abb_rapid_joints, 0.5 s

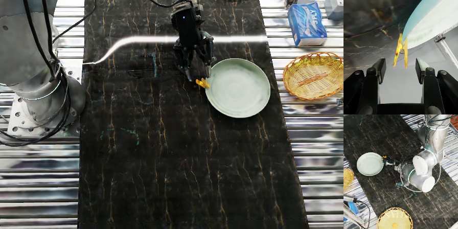R joints 37 -42 12 123 -51 12 27, 419 17 60, 12 -87 -47, 85 -15 50, 44. Camera 275 -376 842, 6 34 -94, 99 -12 2
MoveAbsJ [36.7,-42.4,12.4,123.1,-50.7,11.8,27.1], vmax, fine, tool0;
g_MoveTo 44.3;

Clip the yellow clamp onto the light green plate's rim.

MoveAbsJ [37.7,-38.8,14.4,123.4,-47.7,8.6,25.7], vmax, fine, tool0;
g_MoveTo 44.0;
